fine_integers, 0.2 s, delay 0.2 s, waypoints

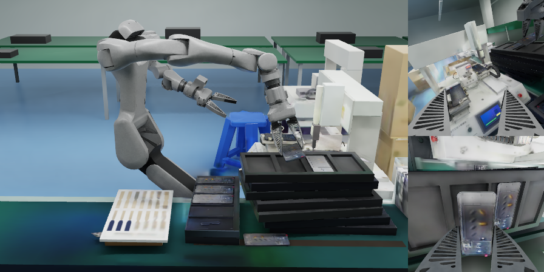R 728 -143 296, 36 -20 -91, 90 34 28, 71. L 367 255 307, 94 -1 -35, -11 -96 -27, 119. Camera 948 -1736 922, -32 88 -34, 94 34 0
72763,-14319,29573,15989,21924,708,7070,36665,25541,30677,-24282,3653,-16917,11896

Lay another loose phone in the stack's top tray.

72630,-14354,27093,16019,21954,693,5978,36665,25541,30677,-24282,3653,-16917,11894
